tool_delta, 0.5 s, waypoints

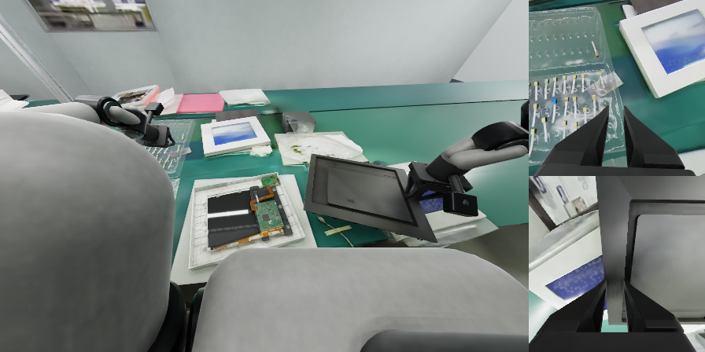R 417 350 260, 0 100 2, -96 0 28, 25. L -363 341 506, 7 77 63, 100 -1 -10, 22. Base. Camera 447, 0 72 69, 100 0 0

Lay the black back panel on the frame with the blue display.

R479358499502499529483 L494453526508500491499
